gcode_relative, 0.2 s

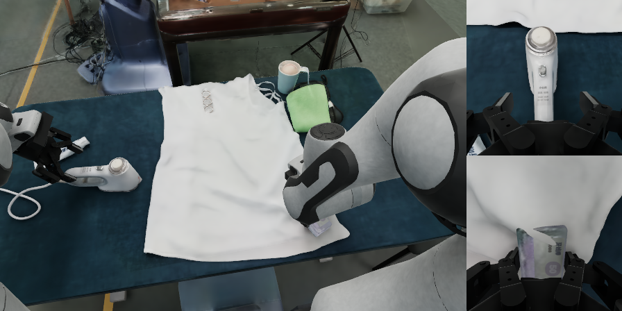R 276 -288 28, -20 -8 -98, 38 -92 0, 52. L 508 348 123, -5 -49 -87, -100 9 0, 85. Camera 5 -5 833, 54 -10 -84, -18 -98 0

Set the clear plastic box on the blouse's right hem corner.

T1 G91 G1 X-0.1 Y-0.1 Z0.0 A0.0 B0.0 C0.0 S11.7
T2 G91 G1 X-0.2 Y-0.1 Z-0.4
